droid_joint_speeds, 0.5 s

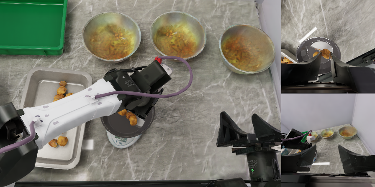R joints 7 0 32 -30 6 15, 175 -290 278, 100 2 4, 3 -97 -26, 82. L joints -56 118 96 -46 -4 -19, 260 -72 85, 27 -28 -92, -60 -80 6, 31. Camera 3 -10 848, 37 -8 -93, -2 -100 8

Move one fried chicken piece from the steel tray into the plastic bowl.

[0.00, 0.00, 0.00, 0.00, 0.00, 0.00, 0.00, 0.00, -0.01, 0.00, 0.00, -0.01, -0.01, 0.65]
